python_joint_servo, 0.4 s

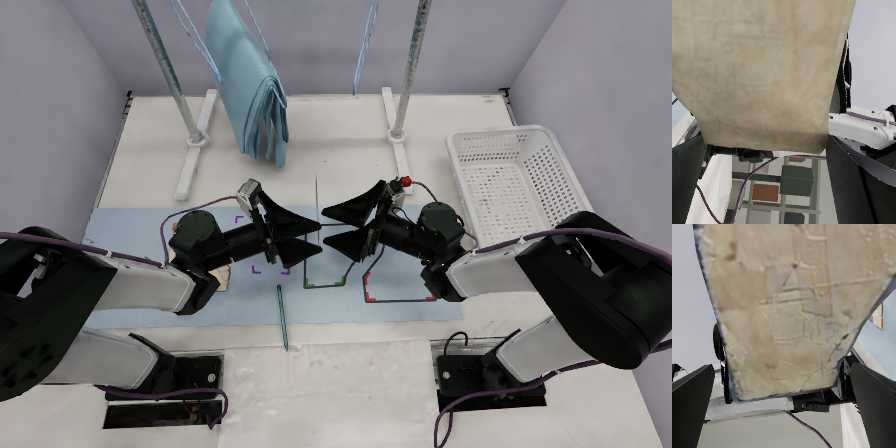R joints 33 98 22 70 -32 94, 252 -2 157, 43 90 -8, -14 -2 -99, 90. L joints -28 92 15 72 39 -92, 228 34 159, 40 -91 -6, 11 -2 99, 77. Camera -10 7 692, 44 -3 -90, -1 -100 3
right.servo_j([0.570, 1.703, 0.391, 1.223, -0.552, 1.644])
right.gripper.move(0.090)
left.servo_j([-0.485, 1.599, 0.266, 1.255, 0.673, -1.605])
left.gripper.move(0.077)

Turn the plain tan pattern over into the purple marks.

right.servo_j([0.446, 1.657, 0.371, 1.193, -0.675, 1.566])
right.gripper.move(0.091)
left.servo_j([-0.470, 1.527, 0.268, 1.037, 0.622, -1.410])
left.gripper.move(0.037)
